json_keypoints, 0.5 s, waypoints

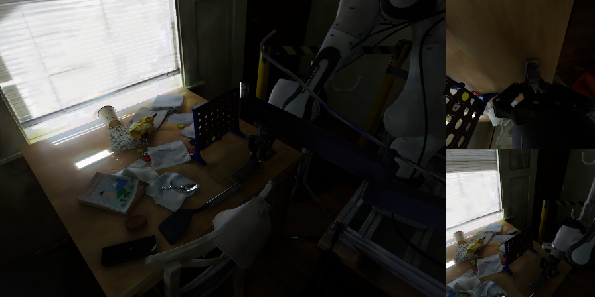R 437 198 53, 8 35 -93, -98 22 0, 31. Camera -19 880 784, 52 -57 -63, -73 -68 1
{"arm": {"points": [427.3, 156.2, 164.5, 462.1, 192.4, 52.6, 412.2, 203.8, 52.4]}}

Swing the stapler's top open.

{"arm": {"points": [441.7, 219.5, 209.3, 450.0, 212.1, 89.4, 430.5, 216.6, 89.4]}}
